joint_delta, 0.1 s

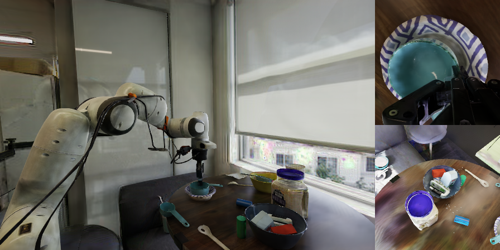R joints 12 21 11 -92 -9 105 62, 595 214 54, -7 -10 -99, 58 81 -12, 3. Camera 156 -548 397, 44 90 -6, 90 -44 -2

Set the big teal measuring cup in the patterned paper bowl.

R504512499520496493517497
